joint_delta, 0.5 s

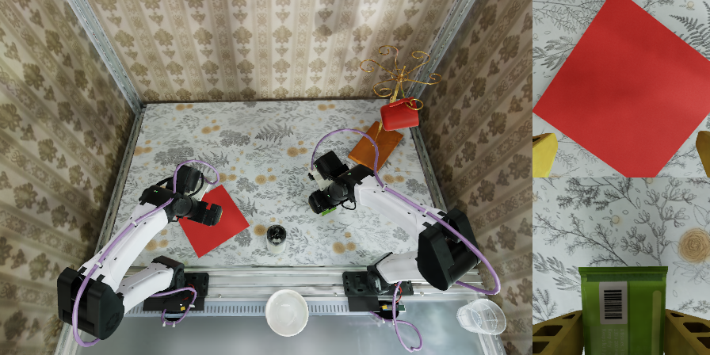R joints 32 78 52 -48 0 5, 237 -155 85, 23 14 -96, 47 -88 -2, 48. L joints -20 59 43 -55 -1 -1, 205 231 102, 32 -11 -94, -32 -95 0, 93. Camera -160 6 933, 50 2 -87, 0 -100 -2

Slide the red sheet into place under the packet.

R434407482460509470497 L503511497515510513500
